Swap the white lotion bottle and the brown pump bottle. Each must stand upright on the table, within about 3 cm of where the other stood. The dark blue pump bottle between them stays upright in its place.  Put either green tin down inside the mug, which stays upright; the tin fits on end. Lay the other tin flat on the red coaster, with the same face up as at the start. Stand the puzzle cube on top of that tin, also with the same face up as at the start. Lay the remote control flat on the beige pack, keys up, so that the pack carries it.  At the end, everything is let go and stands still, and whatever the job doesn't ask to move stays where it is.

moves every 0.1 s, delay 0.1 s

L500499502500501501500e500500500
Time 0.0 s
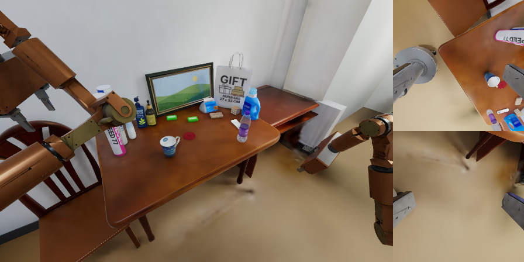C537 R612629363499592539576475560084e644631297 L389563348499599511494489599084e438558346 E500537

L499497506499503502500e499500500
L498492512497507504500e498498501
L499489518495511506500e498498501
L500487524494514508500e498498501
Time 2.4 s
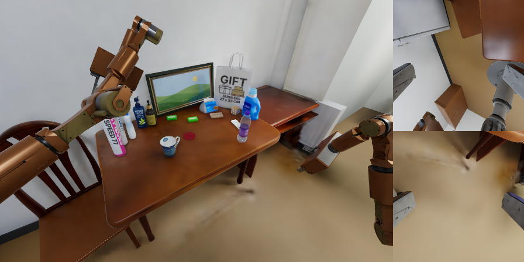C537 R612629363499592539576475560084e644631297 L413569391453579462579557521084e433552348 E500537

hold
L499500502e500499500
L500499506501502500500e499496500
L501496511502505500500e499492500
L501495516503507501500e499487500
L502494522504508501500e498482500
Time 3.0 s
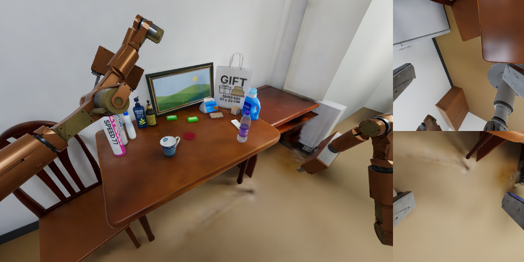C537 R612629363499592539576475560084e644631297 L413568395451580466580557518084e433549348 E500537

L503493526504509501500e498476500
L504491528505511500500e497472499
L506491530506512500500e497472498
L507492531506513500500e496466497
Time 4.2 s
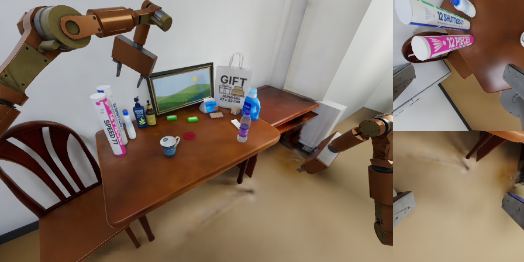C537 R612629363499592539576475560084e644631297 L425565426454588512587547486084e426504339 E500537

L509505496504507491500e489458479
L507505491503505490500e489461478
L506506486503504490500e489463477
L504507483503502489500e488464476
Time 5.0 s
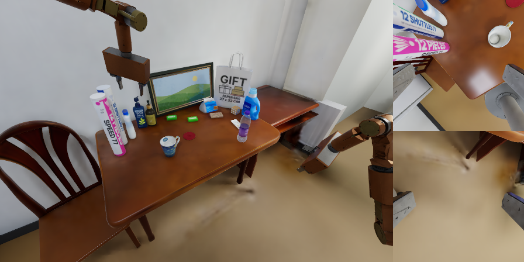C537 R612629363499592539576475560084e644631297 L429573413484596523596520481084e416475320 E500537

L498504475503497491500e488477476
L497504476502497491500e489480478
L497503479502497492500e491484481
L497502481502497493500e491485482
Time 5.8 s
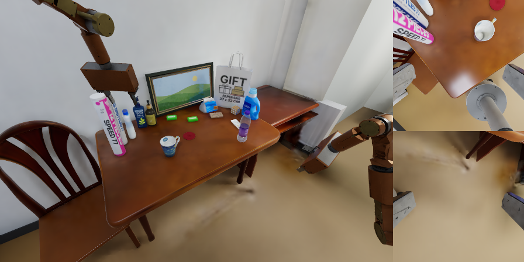C537 R612629363499592539576475560084e644631297 L427576396501596527600501491084e409462306 E500537

L500500499e499499498
hold
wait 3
R503500500e503499498
R510500501501502500500e512497495
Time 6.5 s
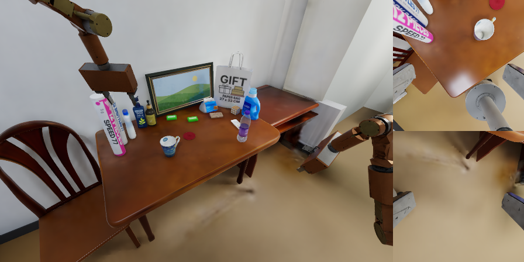C537 R612629363499592539576475560084e645630296 L426576396501596527600501491084e409462305 E500537

R520500501502503500500e524494488
R530500500502504500500e535489482
R538498499503506499500e545483477
R544495498503507499500e552476472
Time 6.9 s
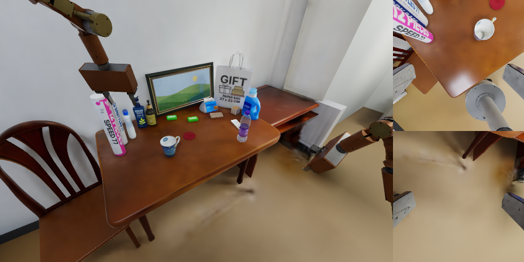C537 R623629364501590543580473554084e658625289 L426576396501596527600501491084e409462305 E500537

R548492496503507500500e558467467
R549487495504507500500e560458462
R546482492504506501500e559448461
R543477490503506502500e558436460
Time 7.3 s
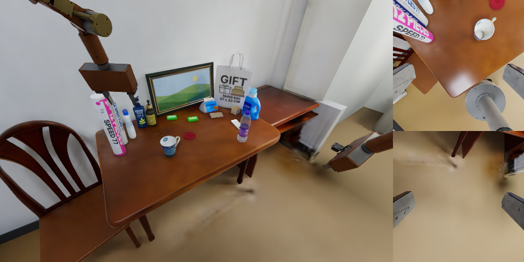C537 R643623362504588548585472544084e681607275 L426576396501596527600501491084e409462305 E500537

R536472490502506502500e552425464
R528468490501506502500e545415468
R518465490501505504500e536407472
R506464492500505505500e525404479
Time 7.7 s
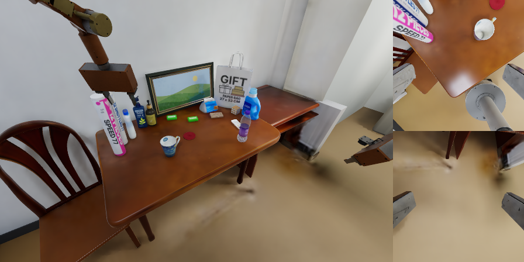C537 R654610358503586550590476536084e700574262 L426576396501596527600501491084e409462305 E500537

R495466493498505505500e514399490
R485468496497504506500e502401499
R475471498495504507500e492401507
R466478499494505508500e482407517
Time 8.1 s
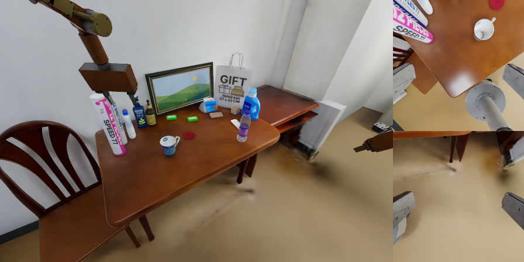C537 R648594357498588548595487529084e703534259 L427576396502596527600501491084e409462305 E500537

R460488499493505508500e475414524
R459481504495506507500e469425526
R455492503493506507500e464437532
R456499501493505506500e463447534
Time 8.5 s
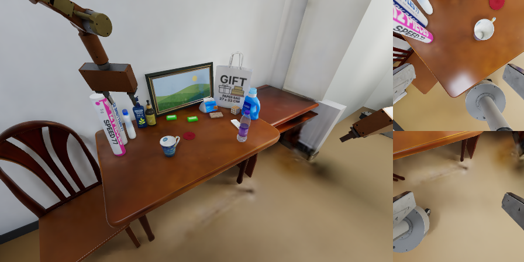C537 R632590357491591540598500522084e694505267 L427576396501596527600501491084e409462305 E500537

R458502501493505506500e464457532
R463504501494505505500e467467529
R470506501495504504500e472476525
R478505500496502503500e479484518
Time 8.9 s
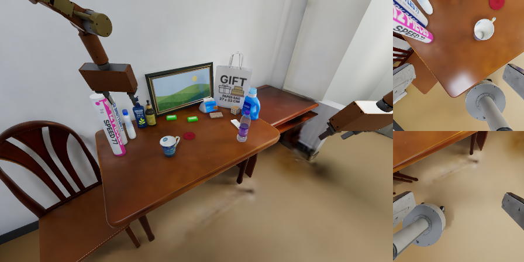C537 R615590358485593533598510514084e680488279 L426576396501596527600501491084e409462305 E500537

R488503499e488491510
R496502500e495497504
R499501500
hold
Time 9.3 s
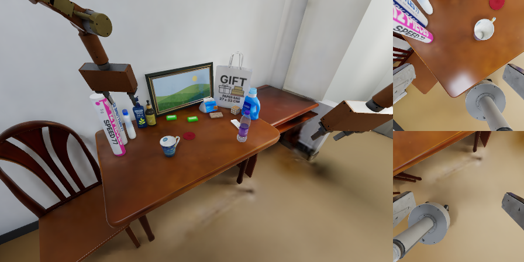C537 R611591358484594531598513513084e675484284 L426576396501596527600501491084e409462306 E500537

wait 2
B505498502
B509496503
B514495503
B517493504
B517493504
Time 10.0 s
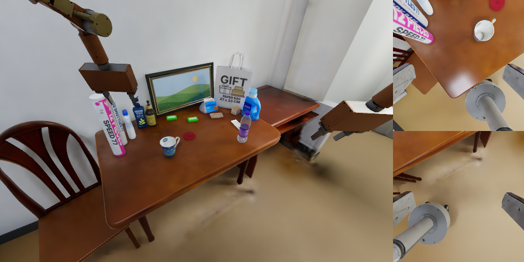C537 R611591359484594531598513513084e676484285 L427576397501596527600501491084e409462306 E500537

B518493504
B517493504
B517493504
B518493504
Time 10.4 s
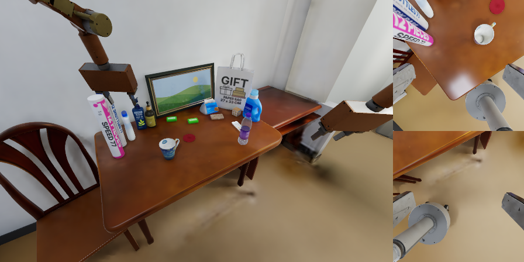C537 R609594357484594531598513512084e673487282 L425579397502596527599501490084e407465306 E500537

B518492504
B518492505
B518492505
B517493505
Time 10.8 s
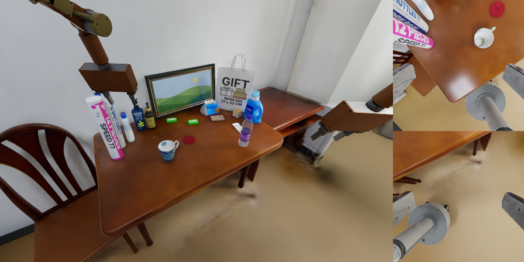C537 R614590361484594531598513512084e678483287 L430575400502596527600501490084e412461310 E500537

B517493504
B517493504
B517493504
B517492505
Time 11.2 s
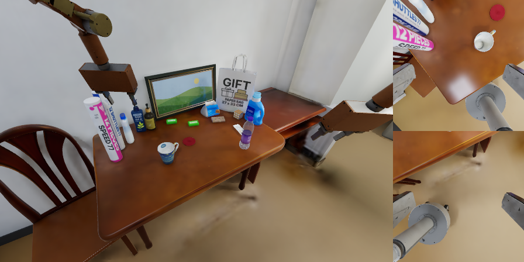C537 R610592359484594531598513513084e675484285 L425576394501596528600501492084e409462304 E500537

B517492504
B518492504
B518493505
B518493505
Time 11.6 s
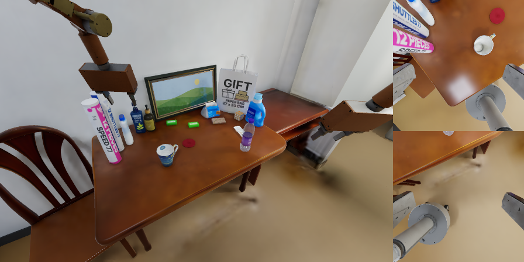C537 R611591362484594531598513513084e676484287 L427576399501596527600501491084e409461309 E500537

B518493504
B517493504
B517493504
B517493505
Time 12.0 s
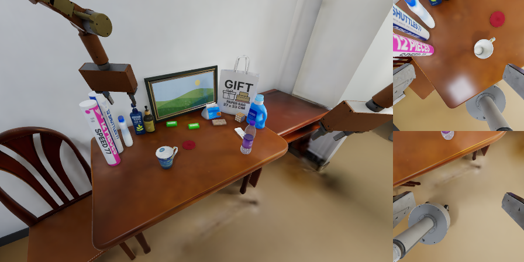C538 R615592361484594531598513513084e680484286 L431576398501596527600501491084e413462308 E500537

B517492504
B518492505
B518492505
B518493504
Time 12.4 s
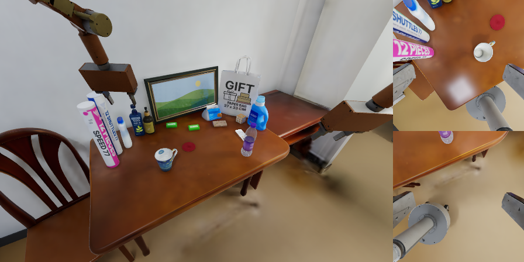C538 R611591359484594531598513513084e676483285 L426575396501596527600501491084e409461305 E500537

B517493504
B517493504
B517493505
B517492505
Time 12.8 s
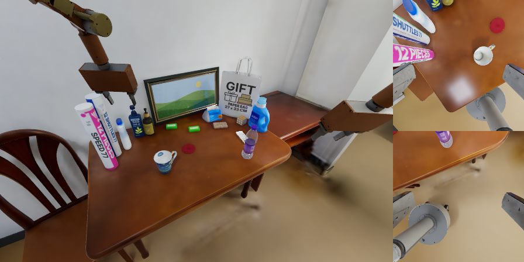C537 R612588359484594531598513513084e677481285 L428573396501596527600501491084e410459305 E500537

B518492504
B518492504
B518493504
B518493504
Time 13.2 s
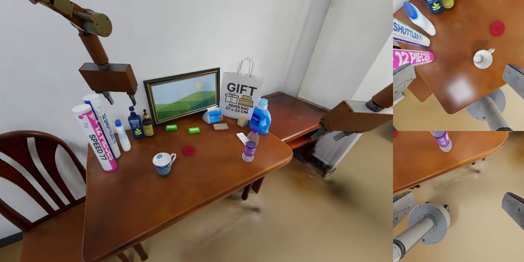C538 R612591358484594531598513513084e677484284 L428576394501596527600501491084e410462304 E500537

B517493505
B517493505
B517492505
B517492504
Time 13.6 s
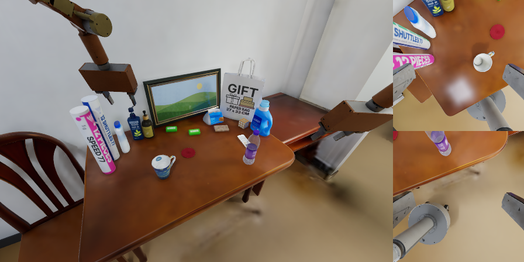C538 R609590359484594531598513514084e674482285 L424574395501596528600501492084e408460305 E500537

B517492504
B518493504
B518493504
B518493505
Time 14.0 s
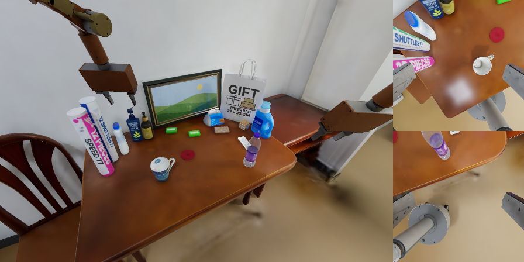C537 R614595360484594531598513513084e679487286 L429580397501596527600501491084e412465306 E500537

B517493505
B517492504
B517492504
B517492504
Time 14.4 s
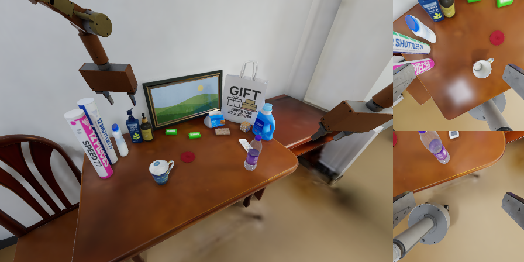C538 R615590359484594531598513513084e680482286 L431574395501596527600501492084e414460305 E500537

B518493504
B518493504
B518493505
B517493505
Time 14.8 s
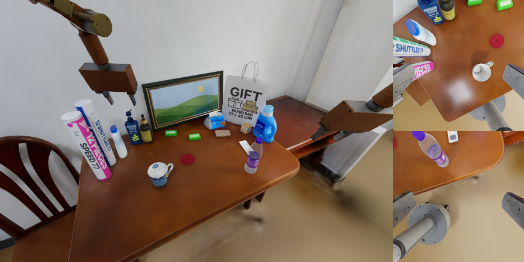C537 R611590361484594531598513514084e677483287 L426575396501596528600501492084e410461305 E500537

B517492505
B517492504
B517492504
B518493504
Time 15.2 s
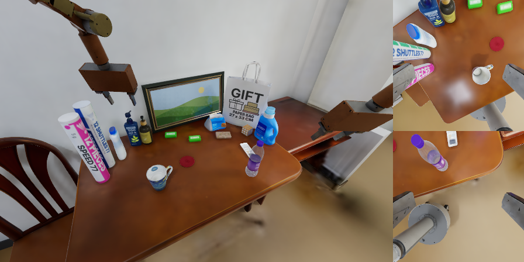C537 R611589359484594531599513512084e675482284 L427574399502596527599501490084e408460308 E500537

B518493504
B518493505
B517492505
B517492504
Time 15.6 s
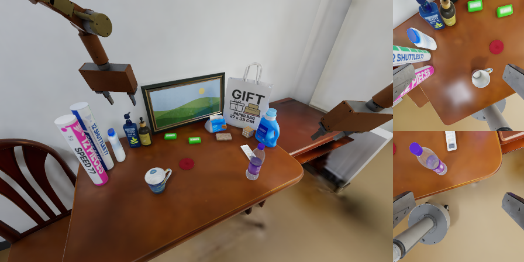C538 R611594357484594531598513512084e675487282 L427579396502596527599501490084e408465306 E500537

B517492504
B517493504
B517493504
B517493505
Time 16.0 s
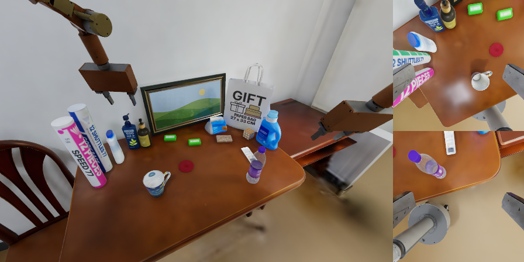C538 R608587355484594531599513512084e672480280 L424572394502596527599501490084e406458304 E500537

B517493505
B518492504
B518492504
B518492504
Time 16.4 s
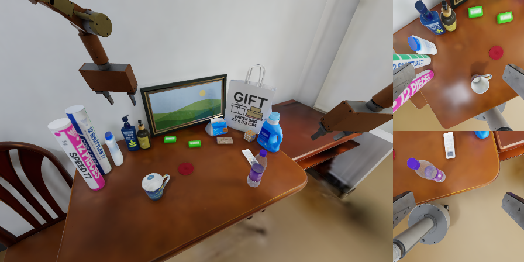C537 R614591358484594531598513513084e679484284 L429576395501596527600501491084e412462304 E500537

B518493505
B517493505
B517493504
B517493504
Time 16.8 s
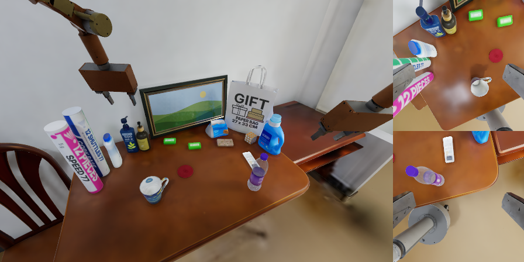C538 R611591359484594531598513513084e676484285 L426576395501596527600501491084e409462305 E500537

B517492504
B517492504
B518492505
B518493505
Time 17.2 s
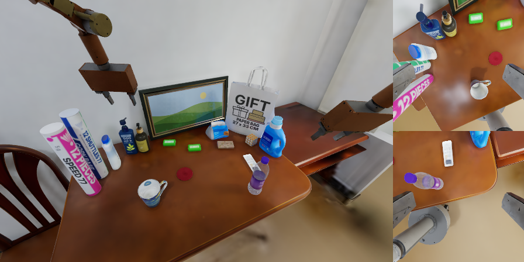C537 R612592359484594531598513514084e678484285 L428576395501596527600501492084e411462305 E500537

B518493504
B517493505
B517492504
B517492504
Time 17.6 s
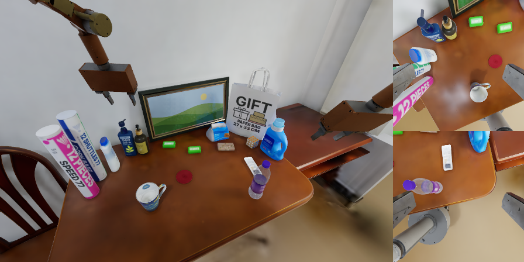C537 R612591359484594531598513513084e678483284 L428576396501596527600501491084e411461305 E500537

B517492504
B518493504
B518493505
B518493505
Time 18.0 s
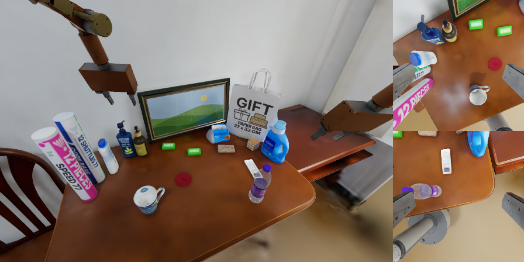C538 R611591356484594531598513513084e677483282 L427575393501596527600501491084e410461302 E500537

B517492505
B517492504
B517492504
B517493504
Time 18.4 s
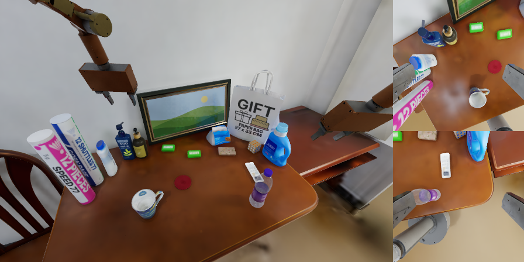C538 R611597361484594531598513513084e677489287 L427582397501596527600501492084e410467306 E500537

B517493504
B517493505
B517493505
B518492505
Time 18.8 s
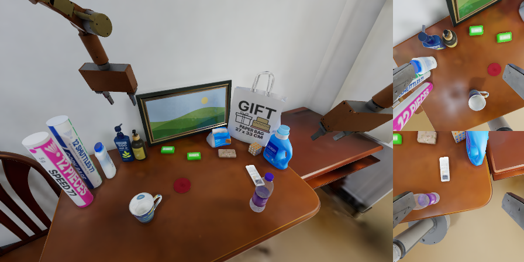C538 R612593359484594531598513514084e678486285 L428578395501596528600501492084e411463304 E500537

B518492504
B518492504
B517492504
B517493504
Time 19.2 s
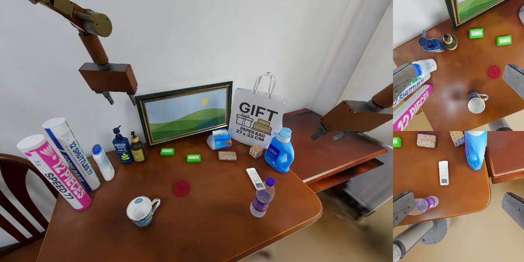C538 R611592359484594531598513513084e676485285 L426577396501596527600501491084e409463305 E500537

B517493505
B517493505
B518493504
B518492504
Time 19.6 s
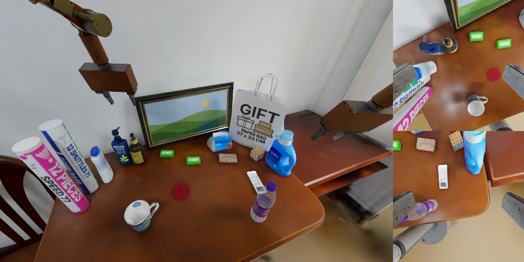C537 R613594358484594531598513513084e678487284 L428579395501596527600501492084e411465304 E500537

B518492504
B517492505
B517492505
B517493505
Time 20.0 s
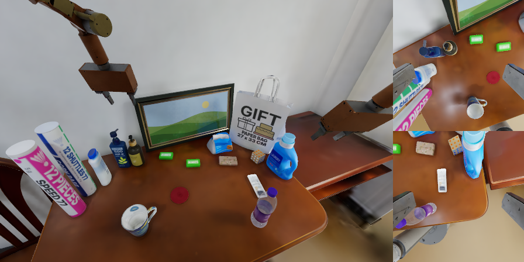C537 R611589357484594531598513514084e677481284 L427574393501596528600501492084e410459302 E500537

B517493504
B517493504
B513494503
B508496502
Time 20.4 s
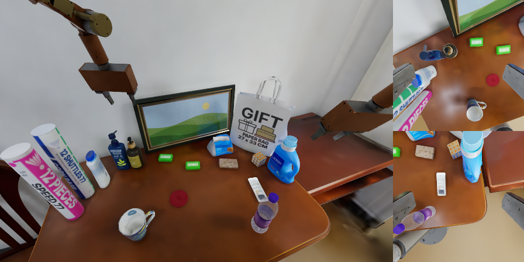C538 R611591359484594531598513514084e676483285 L426576395501596528600501492084e410461303 E500537

hold
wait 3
L501502501500501500500e500501502
L506507506500506502500e502506509
L512514513499511504500e505513518
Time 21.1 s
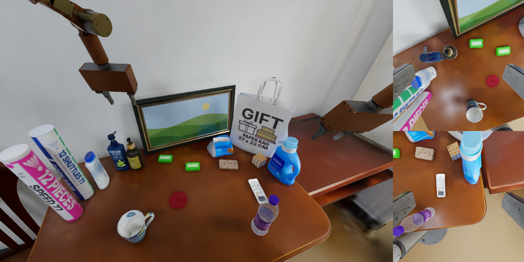C537 R610592350485594531599513511084e673485275 L426577392502596528599502487084e407464302 E500537

L517523518497516506500e508521528
L521531521497520507500e510528534
L526540523496524507500e511536540
L529547524495527508500e512544543
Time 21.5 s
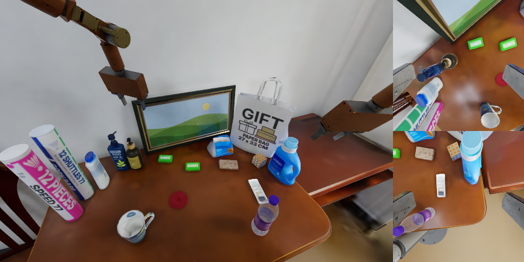C537 R610592350485594531599513511084e673485275 L436589402501597524590510457084e411476316 E500537

L531554524495528508500e512551545
L532560521495529507500e511558544
L530564517494529506500e509563540
L528568514494529505500e508568537
